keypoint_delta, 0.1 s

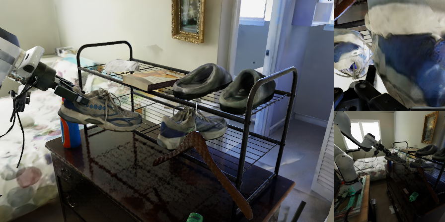R -261 284 799, 74 59 32, -41 1 91, 81. Camera 576, 0 38 92, 100 0 0

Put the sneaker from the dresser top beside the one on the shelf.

R533515518486495547515493471
